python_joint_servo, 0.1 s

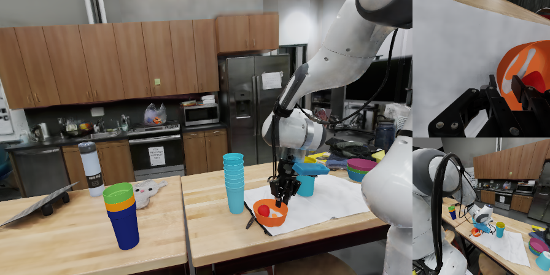R joints -1 -6 2 -156 26 145 -32, 383 40 46, -5 25 -97, -16 95 25, 30. Camera -215 454 491, 94 -24 -24, -27 -96 -9
arm.servo_j([-0.022, -0.103, 0.034, -2.718, 0.459, 2.539, -0.556])
arm.gripper.move(0.030)

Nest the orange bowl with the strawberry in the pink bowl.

arm.servo_j([-0.021, -0.100, 0.028, -2.714, 0.469, 2.538, -0.571])
arm.gripper.move(0.000)
